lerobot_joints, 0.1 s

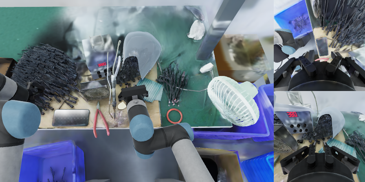R joints -167 -100 129 -174 -92 2, 486 -14 46, 81 14 -58, 17 -98 0, 25. L joints -184 -108 90 -71 -100 -84, 343 315 156, -4 -17 -98, 98 -17 -1, 85. Camera 142 -37 748, 42 0 -91, -1 -100 0
{"right_j1.pos": -167.4, "right_j2.pos": -99.9, "right_j3.pos": 129.5, "right_j4.pos": -174.3, "right_j5.pos": -92.1, "right_j6.pos": 1.6, "right_grip.pos": 30, "left_j1.pos": -184.3, "left_j2.pos": -108.0, "left_j3.pos": 90.4, "left_j4.pos": -71.0, "left_j5.pos": -100.2, "left_j6.pos": -84.3, "left_grip.pos": 100}

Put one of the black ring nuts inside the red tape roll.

{"right_j1.pos": -166.9, "right_j2.pos": -99.0, "right_j3.pos": 128.9, "right_j4.pos": -174.6, "right_j5.pos": -92.5, "right_j6.pos": 1.8, "right_grip.pos": 30, "left_j1.pos": -184.3, "left_j2.pos": -108.0, "left_j3.pos": 90.4, "left_j4.pos": -71.0, "left_j5.pos": -100.2, "left_j6.pos": -84.3, "left_grip.pos": 100}
